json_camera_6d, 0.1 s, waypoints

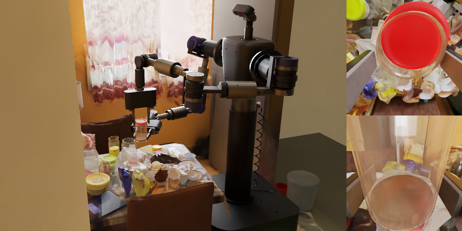R -167 111 1852, -14 40 -90, -99 -5 14, 60. L -162 31 1814, 0 94 35, 94 -12 33, 66. Camera 932, 0 -94 -34
{"right": {"position": [-0.167, 0.111, 1.852], "rotation": [-0.011, -0.914, -0.404, -0.990, -0.048, 0.136], "gripper": 0.060}, "left": {"position": [-0.162, 0.031, 1.814], "rotation": [-0.352, -0.330, 0.876, 0.936, -0.123, 0.330], "gripper": 0.066}}

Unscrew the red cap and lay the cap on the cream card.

{"right": {"position": [-0.167, 0.113, 1.853], "rotation": [-0.005, -0.917, -0.400, -0.989, -0.055, 0.138], "gripper": 0.050}, "left": {"position": [-0.161, 0.032, 1.815], "rotation": [-0.358, -0.337, 0.871, 0.934, -0.124, 0.335], "gripper": 0.058}}
